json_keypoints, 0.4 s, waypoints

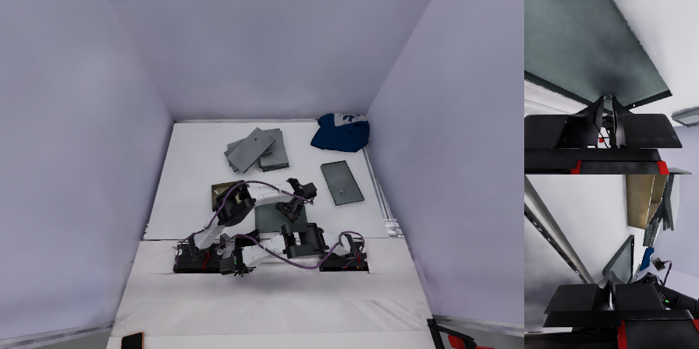R 83 67 22, 83 3 -55, 55 -12 83, 0. L 142 -106 24, -1 2 -100, 75 -66 -2, 18. Camera -167 40 969, 50 -1 -87, -1 -100 0
{"right": {"points": [-17.2, 63.4, 88.5, 77.4, 68.3, 14.2, 88.4, 65.9, 30.7]}, "left": {"points": [143.1, -108.7, 144.4, 156.4, -118.9, 24.0, 127.7, -93.8, 24.8]}}

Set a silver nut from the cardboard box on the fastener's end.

{"right": {"points": [-17.1, 63.3, 88.6, 77.5, 68.0, 14.2, 88.5, 65.7, 30.7]}, "left": {"points": [140.9, -111.0, 146.9, 143.8, -119.8, 26.8, 136.1, -101.3, 26.9]}}
